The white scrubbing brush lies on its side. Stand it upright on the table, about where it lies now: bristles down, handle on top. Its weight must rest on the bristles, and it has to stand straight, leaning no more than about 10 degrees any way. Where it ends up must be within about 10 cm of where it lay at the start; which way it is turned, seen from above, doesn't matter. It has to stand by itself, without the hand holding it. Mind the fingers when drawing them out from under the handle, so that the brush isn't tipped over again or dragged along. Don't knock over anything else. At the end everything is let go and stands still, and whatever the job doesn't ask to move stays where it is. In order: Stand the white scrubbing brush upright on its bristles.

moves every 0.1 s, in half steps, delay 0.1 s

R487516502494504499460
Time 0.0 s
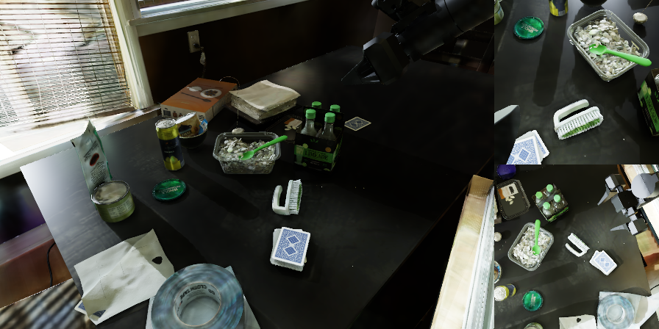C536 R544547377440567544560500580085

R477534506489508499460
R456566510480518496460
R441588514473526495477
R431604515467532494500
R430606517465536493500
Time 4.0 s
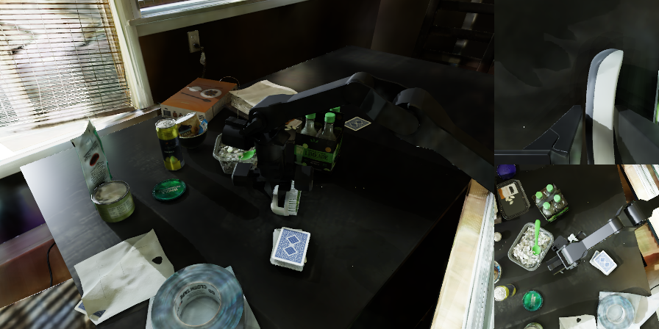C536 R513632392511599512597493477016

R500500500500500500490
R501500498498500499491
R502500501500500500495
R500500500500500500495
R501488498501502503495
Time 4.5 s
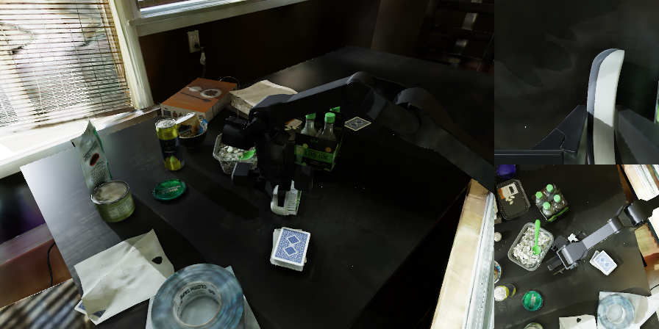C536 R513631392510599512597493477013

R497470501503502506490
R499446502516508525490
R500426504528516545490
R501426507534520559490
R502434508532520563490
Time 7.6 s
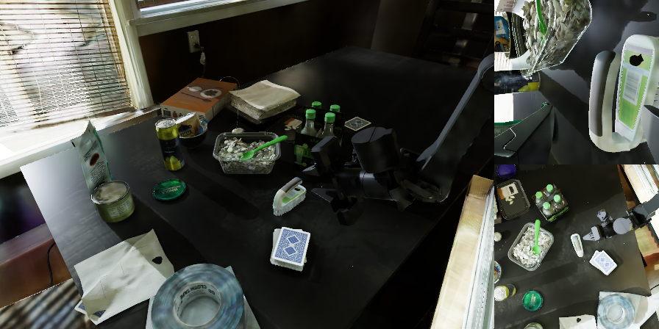C536 R531610383438546563538588473048

R507484495
R503494499
hold
hold
hold
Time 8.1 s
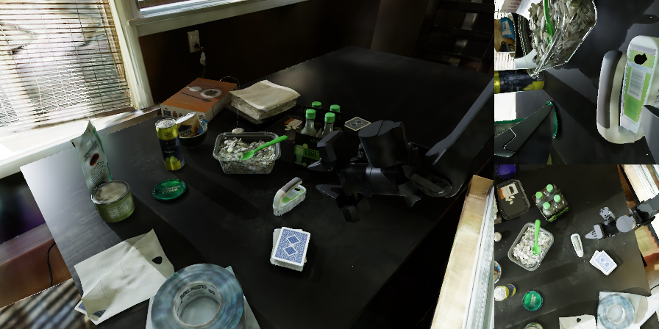C536 R532607382438546563538588473048

hold
hold
hold
hold
hold
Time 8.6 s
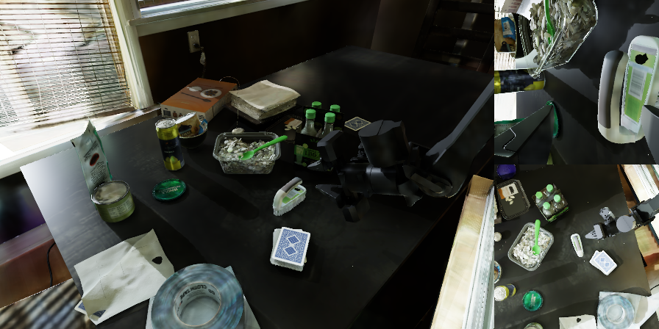C536 R532607382438546563538588473048

hold
hold
hold
hold
hold
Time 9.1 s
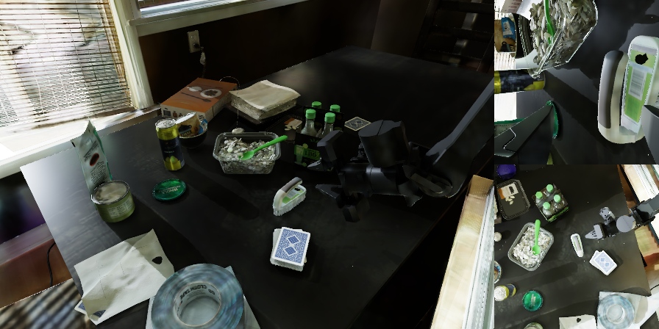C536 R532607382438546563538588473048

done
